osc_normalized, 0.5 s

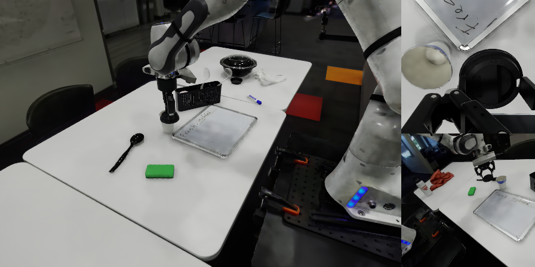R 666 -144 147, 0 1 -100, -66 75 0, 68. Camera 193 566 654, 34 -74 -58, -91 -42 0

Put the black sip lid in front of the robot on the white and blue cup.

[0.254, -0.292, -0.029, 0.000, 0.000, 0.000, -0.53]
